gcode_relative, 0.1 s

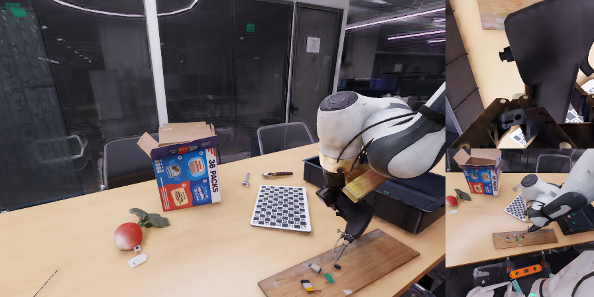R 424 -86 139, 11 -41 -91, 16 91 -39, 45. Camera 106 480 506, 83 -46 -32, -49 -87 -2

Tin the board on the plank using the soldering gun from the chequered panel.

G91 G1 X0.8 Y0.3 Z-6.4 A0.0 B0.0 C0.0 S5.3
